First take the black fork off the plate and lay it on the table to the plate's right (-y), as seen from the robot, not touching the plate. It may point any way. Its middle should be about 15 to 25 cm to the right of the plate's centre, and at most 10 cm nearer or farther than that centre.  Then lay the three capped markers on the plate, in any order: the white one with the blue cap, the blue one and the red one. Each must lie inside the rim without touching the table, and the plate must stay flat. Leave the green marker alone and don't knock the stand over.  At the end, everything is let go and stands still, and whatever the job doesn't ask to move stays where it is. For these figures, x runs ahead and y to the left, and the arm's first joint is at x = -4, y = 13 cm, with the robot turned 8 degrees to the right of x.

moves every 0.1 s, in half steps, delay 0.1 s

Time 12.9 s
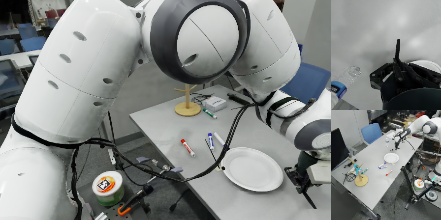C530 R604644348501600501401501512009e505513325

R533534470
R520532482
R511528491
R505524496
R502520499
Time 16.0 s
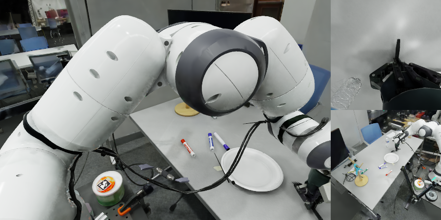C530 R608654344499600500401499512020e511523324

R500500500500500500516
R500500500500500500507
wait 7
R498478501
R499456503
R480434524
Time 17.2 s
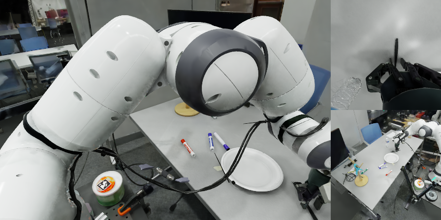C530 R609654344499600500401499512036e510521325

R460416547
R440424567
R423442577
R414462576
R429478547
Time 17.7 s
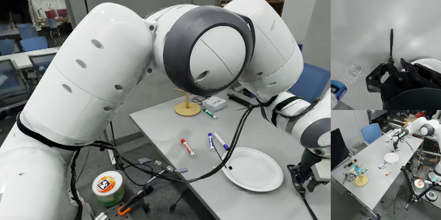C530 R603643356499600500400499510036e506516328

R432484544
R435486545
R431488557500502496500
R445486544
R443486550499502494500
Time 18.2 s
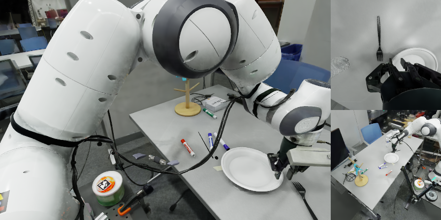C530 R593643368497600500401497510036e502512332

R442486552499502494500
R438486561499502494500
R448488545499502494500
R447488548499502494500
R445488549499502494500
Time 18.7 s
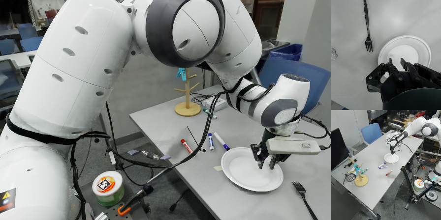C530 R584643379496600501401496510036e498510336

R439486558499502492500
R451486542499500492500
R447486548499500492500
R446486551499502494500
R440488558499502494500
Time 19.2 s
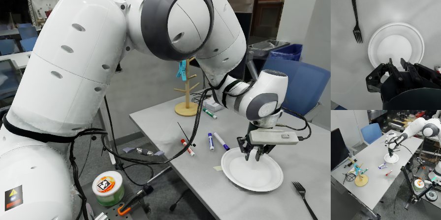C530 R577643389496600500401496509036e495509340

R454488543499502494500
R451488546499500494500
R448488550499500492500
R440488558499502492500
R452488544501502493500
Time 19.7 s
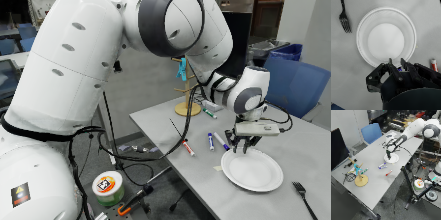C530 R568643400496600500401496509036e492508344

R449488547501500493500
R450486549501500493500
R445486558501502493500
R456486544501502493500
R457488546501502493500
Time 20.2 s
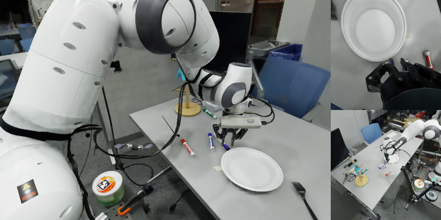C530 R559643412496600500400496509036e488508348

R462488541501500493500
R463488541501500493500
R467488539501502493500
R476488530501502493500
R483490525501502493500
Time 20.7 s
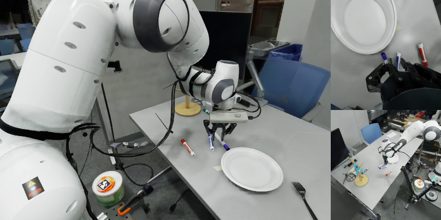C530 R551643420496600500400496509036e486508351

R488490521499502494500
R490492518499502494500
R490492518499500494500
R488494517499500494500
R488496517
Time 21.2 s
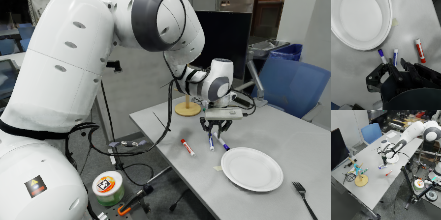C530 R548642424497600500400497509036e484508352

R488496517
R492496512
R497496508
R500498504
hold
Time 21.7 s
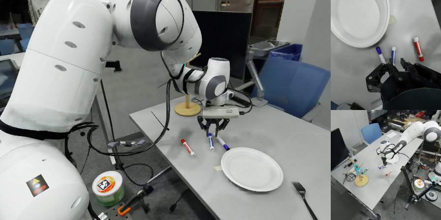C530 R547642426498600500400498508036e483508353

hold
hold
hold
hold
hold
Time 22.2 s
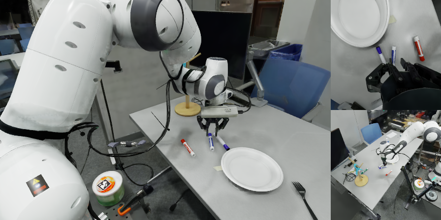C530 R547641427499600499400499509036e483508353

hold
R498500496
R498500496
R497500497
R497500497
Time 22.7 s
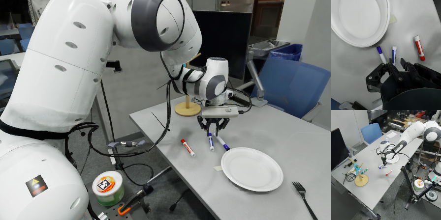C530 R547642427499600500400500509036e484508353

hold
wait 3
R501518493
R501536488
R502548484500502500500
R505548487
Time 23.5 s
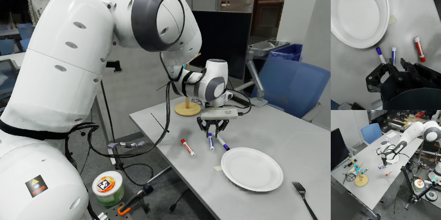C530 R546644425499600500400499510036e484508353

R506548493
R506542499
R508538503
R507534506
R509532505
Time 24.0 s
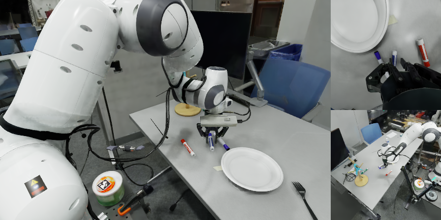C530 R546650424499600500401499510036e486511354

R510532507
R510526507
R510524508
R512524508
R512520508
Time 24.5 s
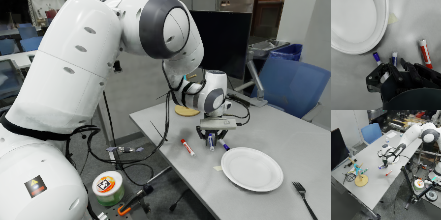C530 R545653423499600500401499510036e486512354

R512518508
R513516509
R513514509
R513512509
R512512508
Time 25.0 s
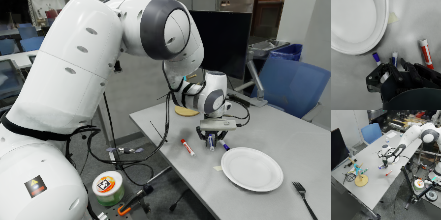C530 R546654424499600500401499510036e487513355

R509510505
R505506502
hold
hold
R499496498
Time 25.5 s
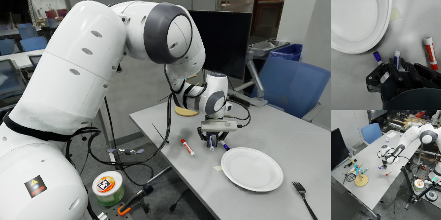C530 R547656425499600500401499510036e488515356

R497496499
R497496497
R497496497
R497496497
R497496497
R497496497
R497496497
R497496497
R497496497
R497496497
R498496496
R498496496
R498498496
R497498497
R497500497
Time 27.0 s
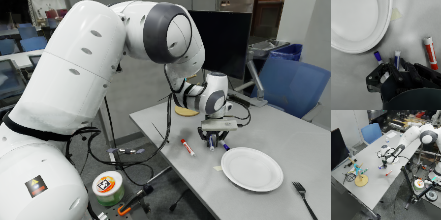C530 R547655425500600500400500510036e487515356

hold
hold
R497500499500502500464
R497500499500502500464
R498500501500500500467
R500500500500500500477
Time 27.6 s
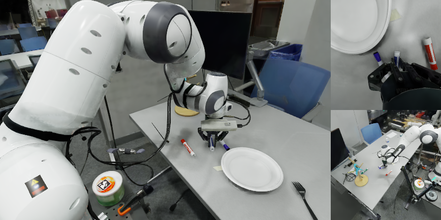C530 R547655424499600500401499510020e487514356

R500500500500500500483
R500500500500500500483
R500500500500500500483
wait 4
R502478499
R502458499
R520434480500492500490
R534420463500486500490
R550432440500480500490
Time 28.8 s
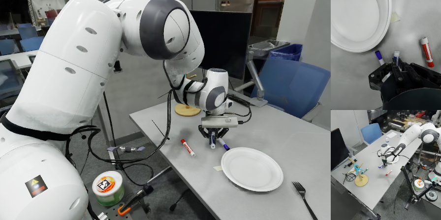C530 R549648424500600500400500509017e487511353

R561450426501478502490
R564472423501478502490
R562488424501478502490
R560498429501478502490
R556502435503476503490
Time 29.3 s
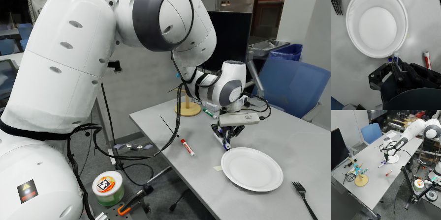C530 R561641409501600499400501499017e489507346

R558502439503476503490
R561500440503476503490
R563500441503476503490
R566504442503476501490
R569506443503476501490
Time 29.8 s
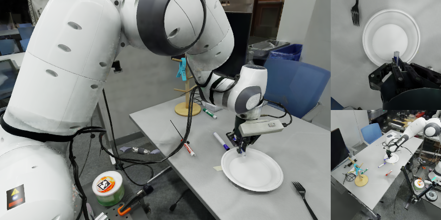C530 R572641395500600499401500488017e493507340

R570508446503478501490
R566522453503478503490
R564534462503480503490
R558542472503482503490
R550544484503484503490
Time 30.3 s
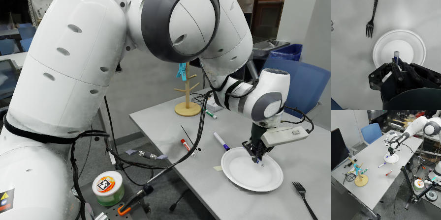C530 R581642383500600498402500479017e497508335

R539546498503488503490
R530544508504490500490
R524542513504492500490
R521538517504494500490
R523536516506494499490
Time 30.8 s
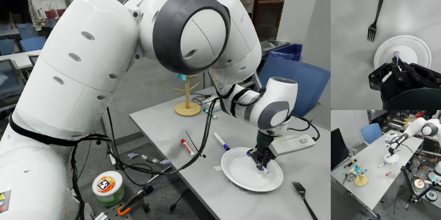C530 R584647380499600498403498475017e500511334

R524536515505494498490
R524532515505494498490
R527530516505494498490
R527530516507494497490
R527526516507496497490
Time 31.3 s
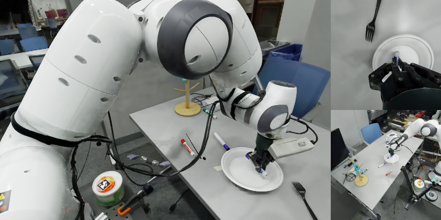C530 R583650380498600497403497475017e502513335

R525522517507496497490
R525520517507496497490
R527518516507496497490
R525518517507496497490
R525518517507496497490
R522518514505496498490
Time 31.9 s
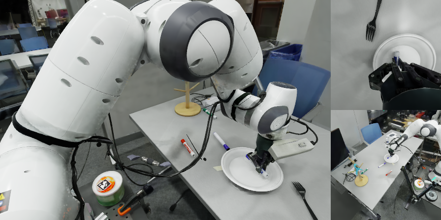C530 R584651381498600498403498474017e502515335

R515514509
R509508505
R503500503
R501496502
R498494501
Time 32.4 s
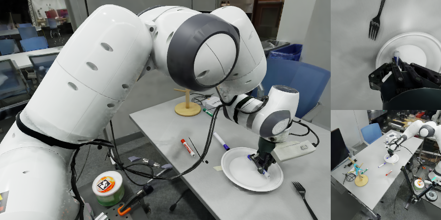C530 R587654382499600500404499473017e505517335

R497496497
R494496496
R494498496
R494498496
R494498496
R494498496
R494498496
R494496496
R497496497
R497496497
R497496497
R497496497
R499496498
R499496498
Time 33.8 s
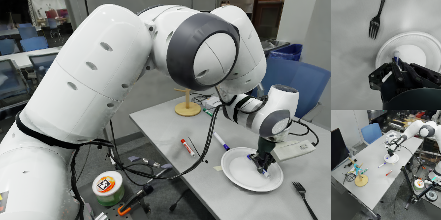C530 R587654382499600500404499473017e504517335

hold
hold
hold
hold
R502502499500500500514
R502500499500500500514
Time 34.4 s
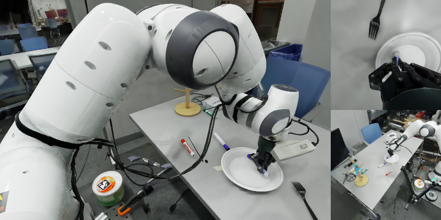C530 R587653382499600500404499473017e504517335

R500500500500500500514
R500500500500500500505
hold
hold
hold
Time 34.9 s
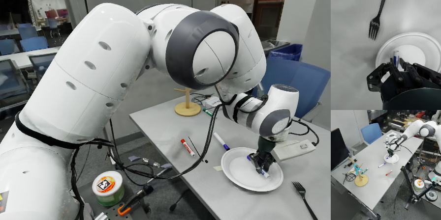C530 R587653382499600500404499473030e504516335

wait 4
R500480500
R500460500
R486440522
R470428544
R453440567501502502518
R440460582501504502518
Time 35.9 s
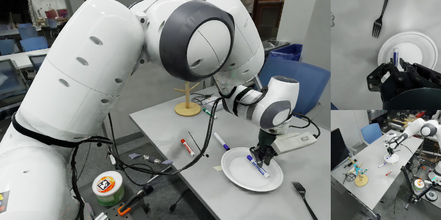C530 R586644387501600500404501472033e501513336

R439478583499504503516
R440494580499504503506
R443500578
R449502576
R449502578
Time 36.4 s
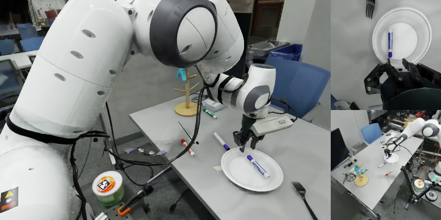C530 R576641401501600500404501473048e496510340

R450502579
R453502580499504503500
R458502578
R467502572
R476504563
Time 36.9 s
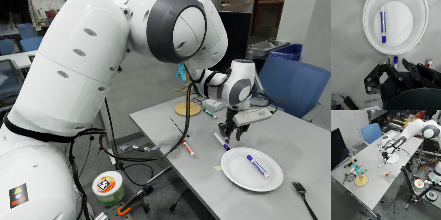C530 R565640416500600500404500474048e492510346

R483508556
R493512543
R497514537
R498516534
R500514533
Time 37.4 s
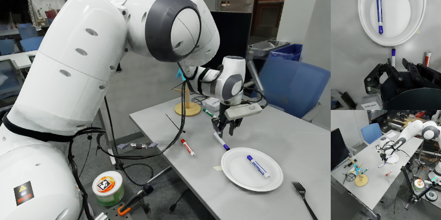C530 R561640422500600500403500474048e491511349

R498514534
R498514534499504503500
R497514532
R499514531
R501514526
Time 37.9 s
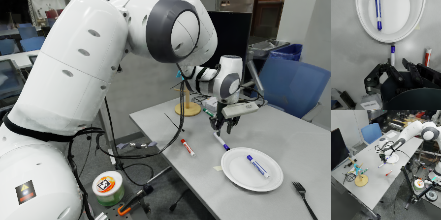C530 R559640426500600500403500475048e490512350

R503514521
R506514517
R507512515
R507512515
R507512515
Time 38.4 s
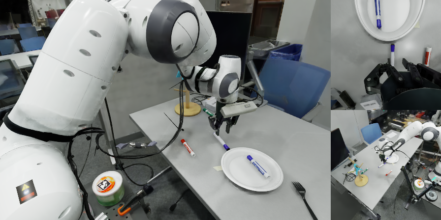C530 R559640427500600500403500475048e491513351

R506512513
R505510511
R502506505
hold
hold
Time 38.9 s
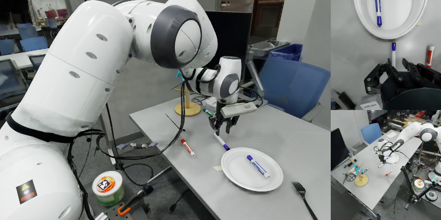C530 R560642429499600499403499476048e492515352

R501496497
R498496496
R498496496
R498498496
R497498497
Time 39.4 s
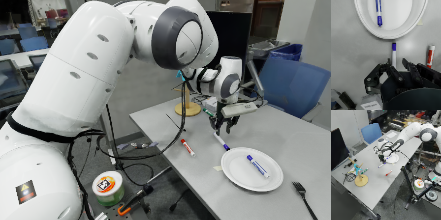C530 R560642429499600500403499476048e492515352

R497498497
R497498497
R497498497
R498498496
R498498496
R498498496
R498498496
R498498496
R498498496
R498520501500496500500
R497536503502492499500
R499548507502490499500
R501550513504490498500
R508552518504492498500
R511548519505494498500
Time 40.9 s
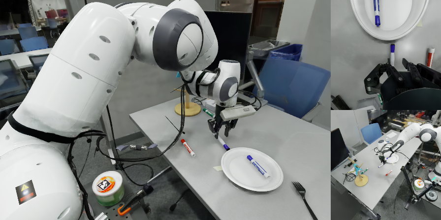C530 R558646427498600497404497473048e493516352

R514544520505494498500
R514540522506494495500
R517538523506494495500
R517536523506496495500
R516534521505496498500
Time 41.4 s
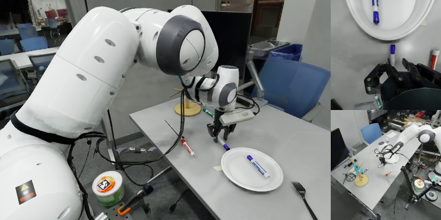C530 R557651427498600497404498472048e494519353

R516532521505496498500
R519526522505496498500
R520522524505496498500
R520518524506496495500
R519518522506498495500
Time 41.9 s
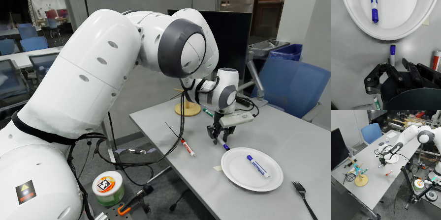C530 R557653427498600497404497471048e494520354

R517518523505498496500
R516518521505498498500
R515516518
R511512515
R507508510
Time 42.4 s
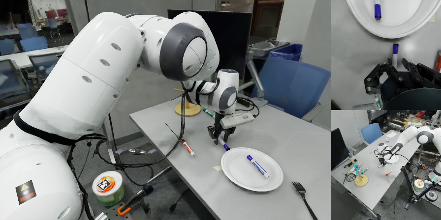C530 R559655429499600499405499470048e495522354

R502502505
hold
R497496499
R496496500
R495496498
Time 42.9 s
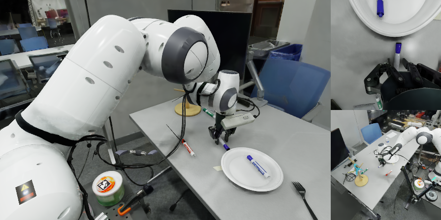C530 R560656430500600500405500470048e496523355

R497496497
R497496497
R497496497
R497496497
R497496497
R497496497
R497496497
R498496496
R498496496
R498496495
R498498495
R498500495
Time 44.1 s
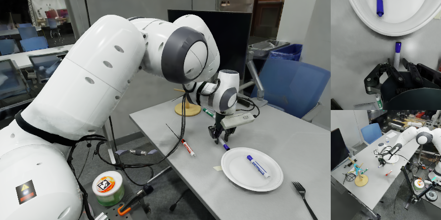C530 R560655430499600500405500470048e495523355

R498500495
R498500495
R498500496
hold
hold
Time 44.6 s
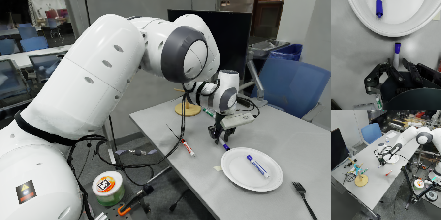C530 R559655430499600500405499470048e495523355

hold
hold
R500500500500500500460
R500500500500500500460
R500500500500500500460
R500500500500500500465
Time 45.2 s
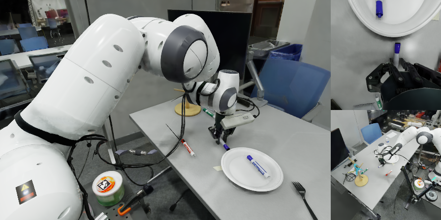C530 R559655429499600500405499470025e495523355

R500500500500500500475
R500500500500500500482
R500500500500500500482
R500500500500500500482
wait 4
R500478500
R500458500
R507432477
R513416455
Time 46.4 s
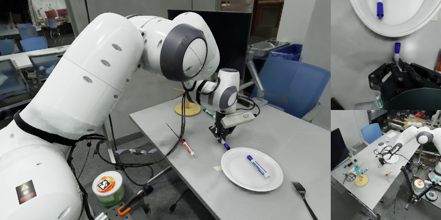C530 R560653430500600500405500470018e495521354

R520430427
R525450410
R525472401
R525488399501502502490
R524496403
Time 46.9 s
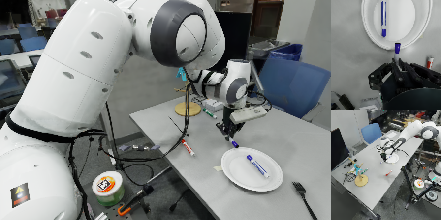C530 R565642417500600499404499470018e493512347

R528498411
R529500414504502498490
R533502417
R534504419505502496490
R532514424505502496490
